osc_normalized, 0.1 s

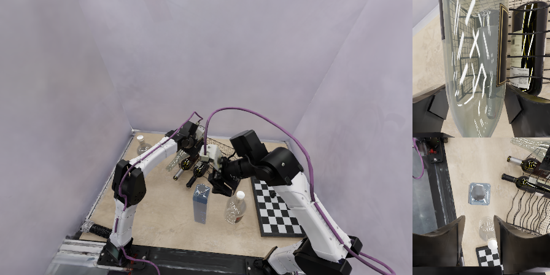R 185 -52 363, 12 70 -70, 99 -15 2, 50. L 492 101 167, 64 -8 -77, -44 -85 -28, 82. Camera -94 -27 873, 70 3 -72, 8 -100 3

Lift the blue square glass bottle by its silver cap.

[0.000, 0.000, 0.000, -0.001, -0.006, 0.001, -0.14, 0.000, 0.000, 0.000, 0.000, 0.000, 0.000, 0.05]
